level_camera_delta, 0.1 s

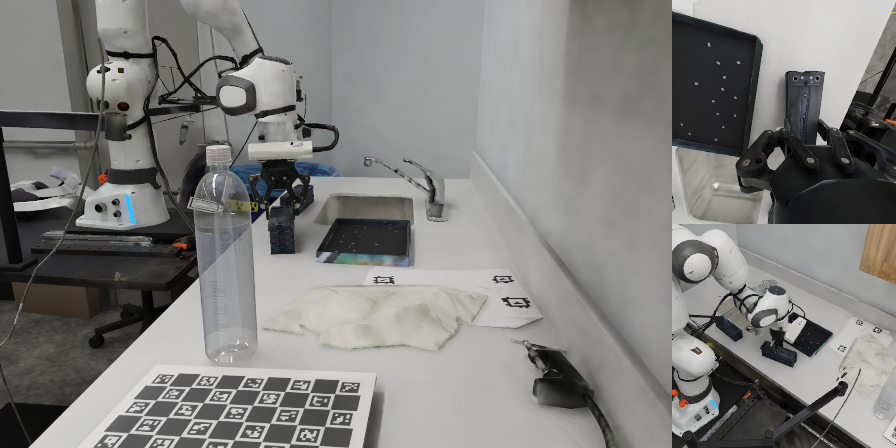R -129 323 1185, 0 100 0, -100 0 -8, 54. Camera 387, 0 28 96, 100 1 0

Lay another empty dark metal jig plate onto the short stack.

R503500499500500500460
